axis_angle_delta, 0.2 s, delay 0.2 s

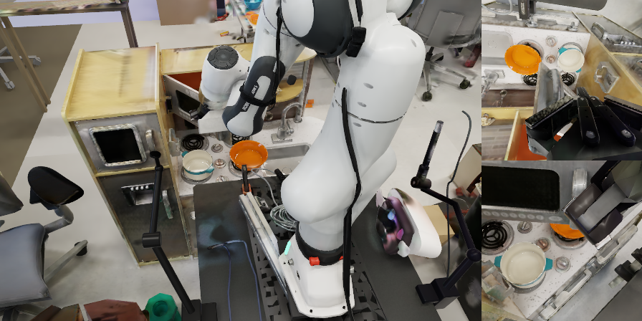R 418 252 445, 38 14 -91, -18 98 7, 1. Camera -404 236 1169, 67 -7 -74, -10 -99 0

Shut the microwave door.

position: 1.1 -0.4 -1.5; rotation: -0.11 0.51 -0.86 2.2; gripper: 0.2
